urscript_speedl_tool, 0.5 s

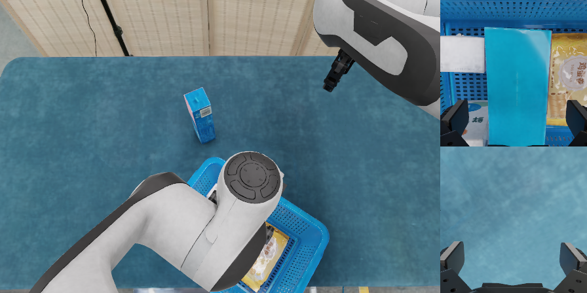R 261 548 406, 0 100 0, 58 0 81, 85. L 40 672 101, 0 100 -2, 83 -1 -56, 85. Camera 824, 0 92 39, 100 0 0

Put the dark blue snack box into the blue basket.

speedl(in_tool([0.000, 0.000, 0.000, 0.00, 0.00, 0.00]), a=5) # right
rq_move(1) # right
speedl(in_tool([0.067, -0.086, -0.085, 0.00, 0.00, 0.21]), a=5) # left
rq_move(0) # left
